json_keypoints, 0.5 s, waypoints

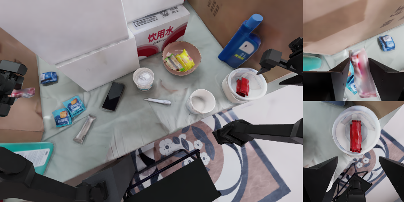R 154 -506 205, 5 -6 -100, -79 -62 -1, 85. L 461 439 199, 20 43 -88, 91 -40 2, 34. Camera 117 20 594, 30 -12 -95, -37 -93 0
{"right": {"points": [147.4, -499.4, 324.6, 195.1, -473.9, 205.2, 112.3, -538.8, 204.7]}, "left": {"points": [436.3, 387.8, 304.2, 485.6, 428.4, 199.0, 435.9, 450.3, 198.2]}}

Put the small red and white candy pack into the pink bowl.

{"right": {"points": [147.4, -499.3, 324.8, 195.4, -473.9, 205.4, 111.9, -539.2, 205.0]}, "left": {"points": [354.1, 273.9, 327.2, 412.6, 270.0, 219.5, 383.6, 311.6, 214.3]}}
